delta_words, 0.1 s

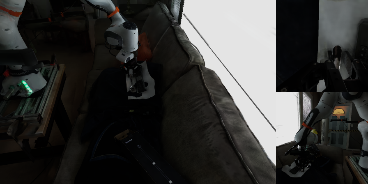R -46 626 897, -2 98 19, 99 0 13, 24. Camera 1016, 0 65 76, 100 0 0

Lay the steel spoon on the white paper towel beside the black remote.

R left 3 up 14 near 2 tipaway 0 open 1
